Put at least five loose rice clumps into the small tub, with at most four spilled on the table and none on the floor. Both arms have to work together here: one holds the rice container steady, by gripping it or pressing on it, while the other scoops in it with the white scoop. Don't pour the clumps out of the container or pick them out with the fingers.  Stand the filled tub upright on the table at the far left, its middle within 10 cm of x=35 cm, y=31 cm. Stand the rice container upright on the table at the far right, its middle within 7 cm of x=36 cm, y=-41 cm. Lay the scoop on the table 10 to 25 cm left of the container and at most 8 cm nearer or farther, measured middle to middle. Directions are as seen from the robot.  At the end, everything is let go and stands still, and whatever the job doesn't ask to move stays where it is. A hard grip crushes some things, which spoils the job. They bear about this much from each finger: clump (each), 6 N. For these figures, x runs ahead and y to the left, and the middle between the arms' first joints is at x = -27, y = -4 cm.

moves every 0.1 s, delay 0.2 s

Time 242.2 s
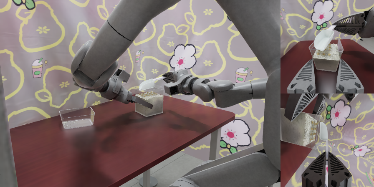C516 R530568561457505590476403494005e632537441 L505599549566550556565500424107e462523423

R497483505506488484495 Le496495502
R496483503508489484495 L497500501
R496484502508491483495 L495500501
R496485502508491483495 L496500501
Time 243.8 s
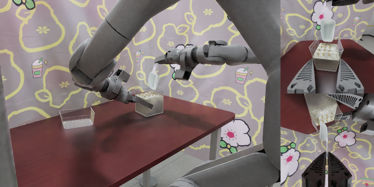C516 R519550561441520578421469448006e654528476 L505599549566550556565500424107e461522423

R494495498506500494495
R496496500504501496495
R496497500503501497495
R496497500503500496495
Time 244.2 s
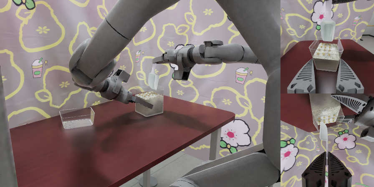C516 R517550559442521579418481446006e651531478 L505599549566550556565500424107e461522423

R496497499504500495495
R496497499504501496495e492508492
R498497501e494507490 Le497496502
R500498501 Le497496502
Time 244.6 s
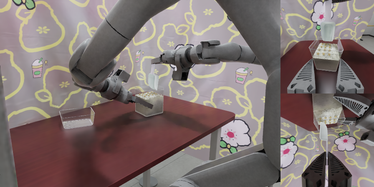C516 R515550558444521580417489445006e648533479 L505599549566550556565500424107e461522423

R501498501
R501498501
R501498501 L502501499
R501499501 L502501499
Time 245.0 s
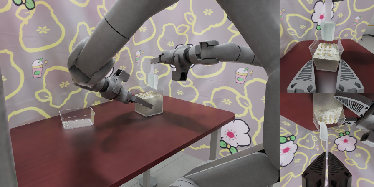C516 R515550558444521580417490445005e647535477 L505599549566550557565501424107e461521423

L502500499
L502500499
L502500499
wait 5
R499505501500499498495
R499510502501498495495
R499515501501497494495
R498515501500498495495
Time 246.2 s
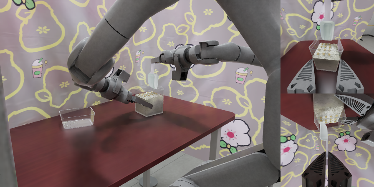C516 R515550558445521581417491445005e647535477 L505599549566550556565500424107e461521423

R500514501499499498495e500501494
R500512501498499501495e501500491
R504507502495500506495
R505502502493500510495
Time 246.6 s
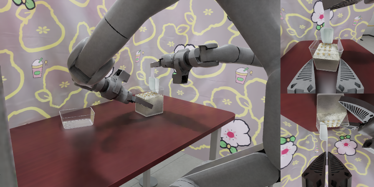C516 R515555559444523579418495443005e647534477 L505599549566550556565500424107e461521423

R500502498494500508495
R495503494496500504495
R490503491497500503495
R487503491497499502495
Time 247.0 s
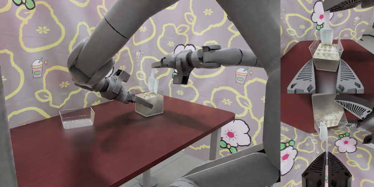C516 R516555560442522578419483444005e649533474 L505599549566550556565500424107e461521423

R487503492498499502495
R487503493498500502495
R490503497496500504495
R492503500495499505495
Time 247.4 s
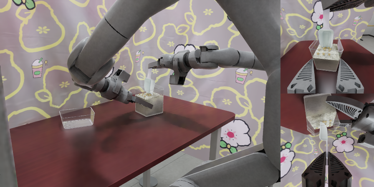C516 R511556557441522577420479444006e646535473 L505599549566550556565500424107e461521423

R502505505492499510495
R512506509489500514495
R519509510488501516495
R519510509488500516495
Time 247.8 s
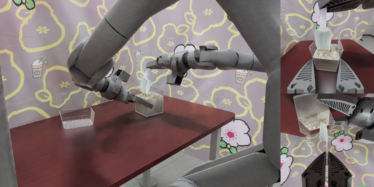C516 R510556558438521575423465446005e646536471 L505599549566550556565500424107e461521423

R520512510488500516495
R519513510488500515495
R519515511488501515495
R518516510488501516495
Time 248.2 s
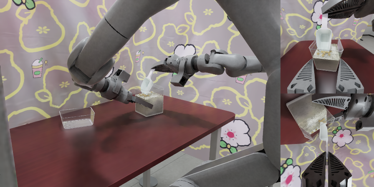C516 R517559563433518572435440454005e651531467 L505599549566550556565500424107e461521423

R517518510489500516495
R516519510489500516495
R515521509488501515495
R514522508488501515495
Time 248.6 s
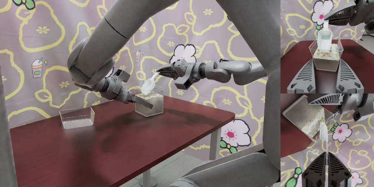C516 R523564567429513569452420465006e653529464 L505599549566550556565500424107e461521423

R510522506489500515495
R507521504489499514495
R502515502493499508495
R498512499495499506495
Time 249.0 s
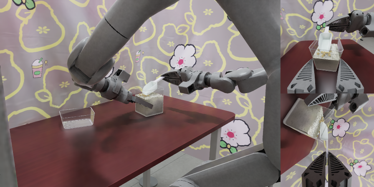C516 R528571570427507568471407479005e651530462 L505599549566550556565500424107e461521423

R496512497494499507495
R493511494495499506495
R491509493496499504495
R493507494497499502495
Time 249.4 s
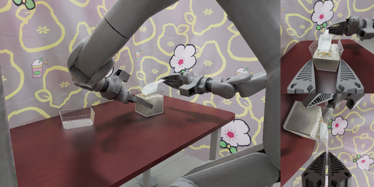C516 R529575571426504568480403485006e649532461 L505599549566550556565500424107e461521423

R493505494
R493505493498499501495
R492505493
R494505495
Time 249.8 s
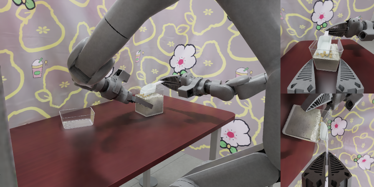C516 R527576569426504567483402487005e647534460 L505599549566550556565500424107e461521423

R494504495498500501495
R493504493
R493504493
R493504493
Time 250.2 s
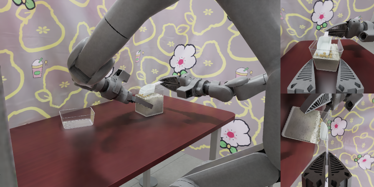C516 R526576569427503568484402488005e646534460 L505599549566550556565500424107e461521423

R493504493
R494504493
R494504493
R494504493
R494504493
R494504493
R494504493
R494504493
R494504493
R494504493
R494504493
R494504493
R497503494497499499495
R499502495496501498495
R502502495496502498495
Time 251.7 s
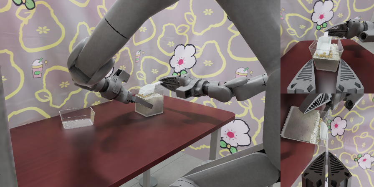C516 R526576569427504569484402489005e646535459 L505599549566550556565500424107e461521423

R503501496496503498495
R502501497497502499495
R501501497
R499502497
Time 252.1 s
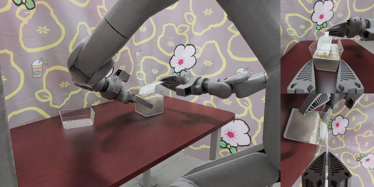C516 R527576568430509571481402494005e647533457 L505599549566550556565500424107e461521423

R497502497
R496502495
R494502494
R493503494
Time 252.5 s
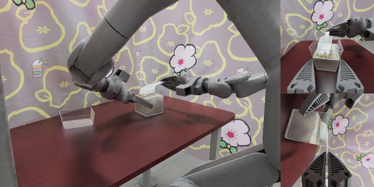C516 R527577568430509571481402494005e646533456 L505599549566550556565500424107e461521423

R493503494
R493503493
R493503493
R494503493
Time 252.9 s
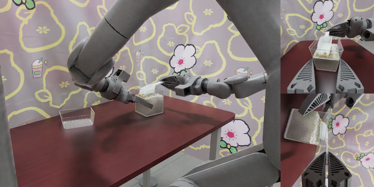C516 R527576568431509572481402494005e646534456 L505599549566550556565500424107e461521423

R494503493
R494503493
R494503493
R494503493
R494503493
R494503493
R494503493
R494503493
R494503493
R494503493
R495503495498498501495
R496503496497498503495
R498503498496499505495
R499501499496499505495
R498498498497499505495
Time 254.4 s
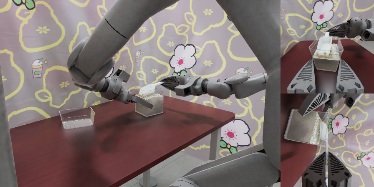C516 R527577568431509572483401496005e646534456 L505599549566550556565500424107e461521423

R497498497498499504495
R495499496499499501495
R493499495501499499495
R492499494502498497495
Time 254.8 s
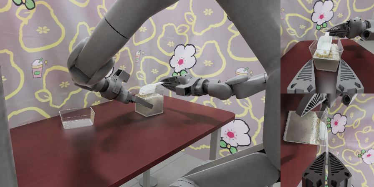C516 R528577569431508572488401499005e645534456 L505599549566550556565500424107e461521423

R491500494502498496495
R491500493502498496495
R492500493502499497495
R493501494
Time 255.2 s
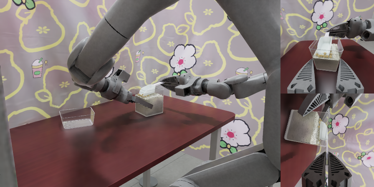C516 R527577568431509572483402496006e645534456 L505599549566550556565500424107e461521423

R494503494
R494503494
R494503494
R494503494
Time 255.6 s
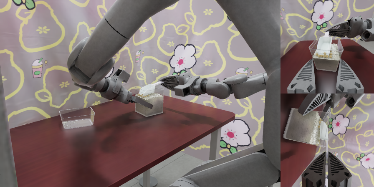C516 R527576568432509573481402494005e645534455 L505599549566550556565500424107e461521423

R494503494
R494503494
R494503494
R494503494
R494503494
R494503494
R494503494
R494503494
R497503491499502501495
R500503488499505501495
R503503486499509501495
R504502484499511501495
R504503484498512501495
R504503487498512501495
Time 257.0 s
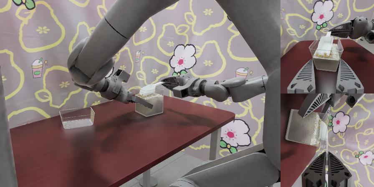C516 R528576565439508579481402495005e641535448 L505599549566550556565500424107e461521423

R502503494499509500495
R499502499499505500495
R496502503
R495502505499499500495
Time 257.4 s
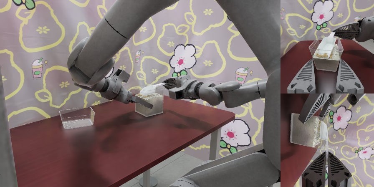C516 R530577561451508587480402498005e633535440 L505599549566550556565500424107e461521423

R492502509499493500495
R490502511499489501495
R491501506500490500495
R491502502500491500495
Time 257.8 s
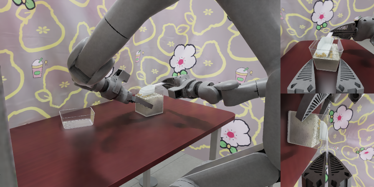C516 R529577564447509585481402498005e634536442 L505599549566550556565500424107e461521423

R491502501499491500495
R491502500499492500495
R491503499499493500495
R492503497499495500495
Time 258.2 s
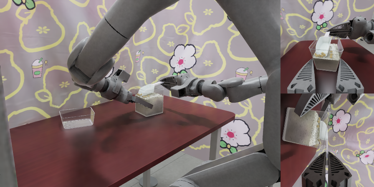C516 R527576567439508579481402495005e640536450 L505599549566550556565500424107e461521423

R492503497499494500495
R491503498499493500495
R490503498499492500495
R492503496499495500495
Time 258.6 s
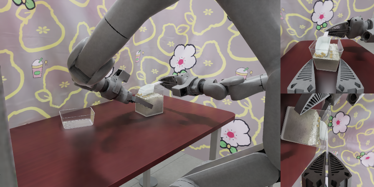C516 R526576569434508575481402494006e642536453 L505599549566550556565500424107e461521423

R493503494499497500495
R494503494
R494503494
R494503494
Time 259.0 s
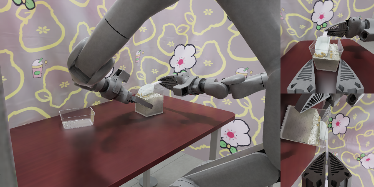C516 R525576570432508573481402493005e643536456 L505599549566550556565500424107e461521423

R494503494
R494503494
R494503494
R494503494
R494503494
R494503494
R494503494
R494503494
R497503490499502501495
R500503487499506501495
R502503485499509501495
R503503484498511500495
R503503486498509500495
R502503489498507501495
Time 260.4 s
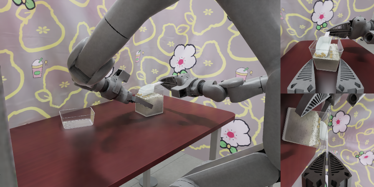C516 R527576566440507579481402494005e640536449 L505599549566550556565500424107e461521423

R500503492
R500503494499500500495
R498503498499495500495
R496502500499492500495
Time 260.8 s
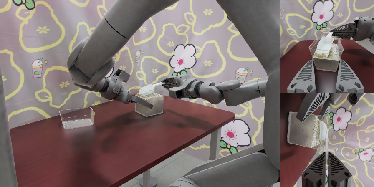C516 R529577563446508584481402497005e636536443 L505599549566550556565500424107e461521423

R494502501500491500495
R493502501500492500495
R493503501499493500495
R494503499499495500495
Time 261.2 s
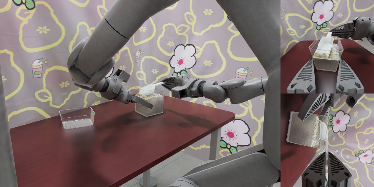C516 R528576564440508579481402495005e640535447 L505599549566550556565500424107e461521423

R494503499499496500495
R495503501499495500495
R495503501499495500495
R496502499499497500495
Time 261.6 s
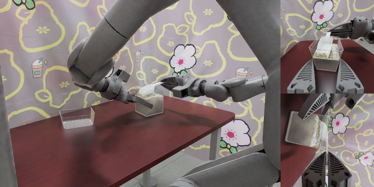C516 R527577566435508576481402494005e642535451 L505599549566550556565500424107e461521423

R497503498
R497503497
R497503497
R498503498
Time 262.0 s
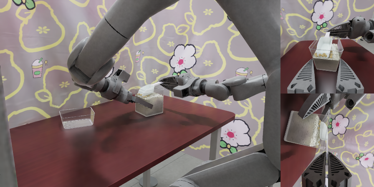C516 R526577566433508574481402494005e643535453 L505599549566550556565500424107e461521423

R498503498
R498502498
R498502497
R498502497
R498502498
R498502498
R498502498
R498502498
R498501500499498500495
R498501502499497500495
R501500503500497499495
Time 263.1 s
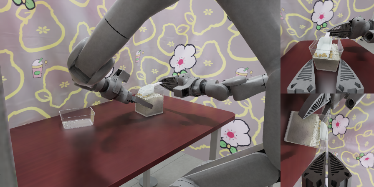C516 R526577566433508574482402494005e644535453 L505599549566550556565500424106e461521423

R505499505500497499495
R509499506
R510499506
R510499503
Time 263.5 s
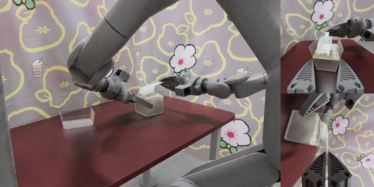C516 R527577568430509571481402494005e646534456 L505599549566550556565500424106e461521423

R511498501501501499495
R510498497
R509498494
R508499493
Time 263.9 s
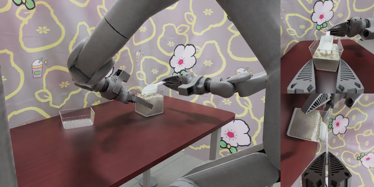C516 R530577568430510571481402494005e648532456 L505599549566550556565500424106e461521423

R507500493
R503501495
R498501495
R495501495
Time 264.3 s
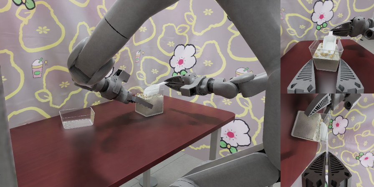C516 R532576566430509571481402494005e649530454 L505599549566550556565500424106e461521423

R494501496
R495501498
R496501498
R495502496
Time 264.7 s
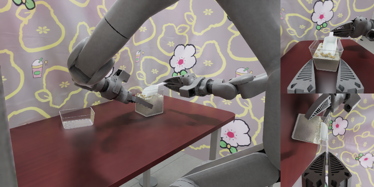C516 R530577564430509571481402494005e648531453 L505599549566550556565500424106e461521423

R494502495499500500495
R493503494
R492502492
R493502492
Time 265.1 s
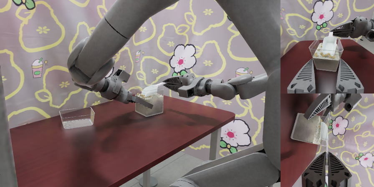C516 R530577564431509572481402494006e647531452 L505599549566550556565500424106e461521423

R494502494
R495502494
R495502494
R495502494
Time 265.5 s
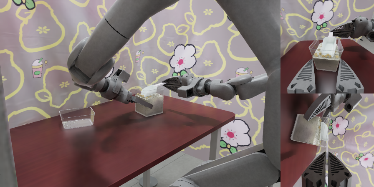C516 R529577564431509572481402494006e647532451 L505599549566550556565500424106e461521423

R495502495
R495502495
R495502495
R495502495
R495502494
R495502494
R495502495
R495502495
R498501493499501501495
R500501490499503501495
R501500490499503500495
R502500490499503500495
R500500494500500500495
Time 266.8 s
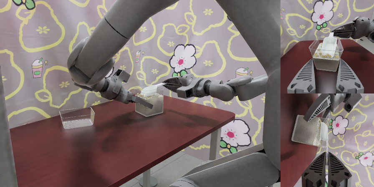C516 R530577562433509574481402495006e646532449 L505599549566550556565500424106e461521423

R497501497500497500495
R494501501500493500495
R493501502499492501495
R495501502498494503495
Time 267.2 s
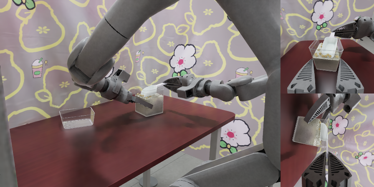C516 R530577561433509574481402495005e646531449 L505599549566550556565500424106e461521423

R497501501497497505495
R499502502494498509495
R500503504492499512495
R501504505491499515495
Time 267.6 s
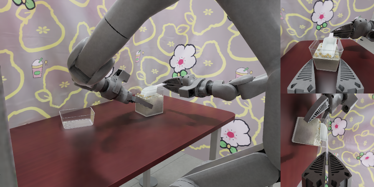C516 R530578563429508570487401498005e648531453 L505599549566550556565500424106e461521423

R501504506490499516495
R502502506494500509495
R502500506495501509495
R502500507492501513495
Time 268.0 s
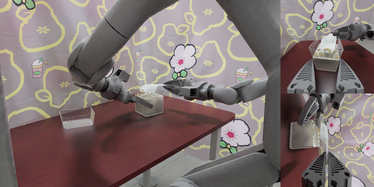C516 R530580564426503568506401511005e646533455 L505599549566550556565500424106e461521423

R501499506494500510495
R499498506495500509495
R499499506494501512495
R499499506495501510495
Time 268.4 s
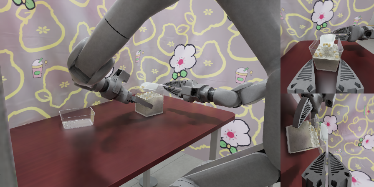C516 R531581566426500568519404521005e644535456 L505599549566550556565500424106e461521423

R497500504495500509495
R497500503495500509495
R497500502497500506495
R498498502
